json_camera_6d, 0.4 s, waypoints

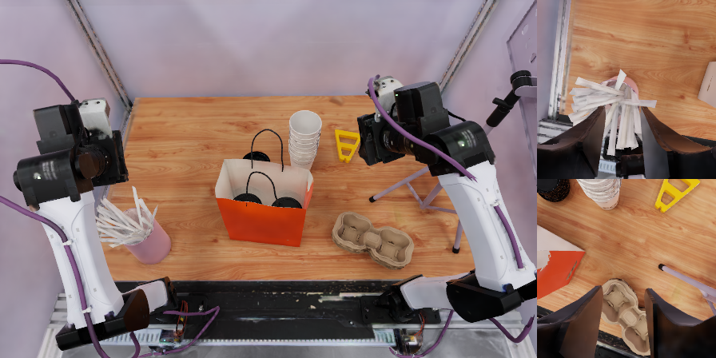R 227 -69 744, -25 -21 95, 93 -33 17, 37. L -324 -17 710, -12 -18 98, 99 -13 10, 32. Camera 945, -2 -52 -85
{"right": {"position": [0.227, -0.069, 0.744], "rotation": [-0.280, -0.920, -0.275, 0.926, -0.334, 0.175], "gripper": 0.037}, "left": {"position": [-0.324, -0.017, 0.710], "rotation": [-0.105, -0.976, -0.190, 0.988, -0.125, 0.096], "gripper": 0.032}}

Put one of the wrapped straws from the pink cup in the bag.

{"right": {"position": [0.227, -0.069, 0.744], "rotation": [-0.280, -0.920, -0.275, 0.926, -0.334, 0.175], "gripper": 0.036}, "left": {"position": [-0.329, 0.000, 0.815], "rotation": [-0.123, -0.986, 0.108, 0.962, -0.092, 0.256], "gripper": 0.024}}
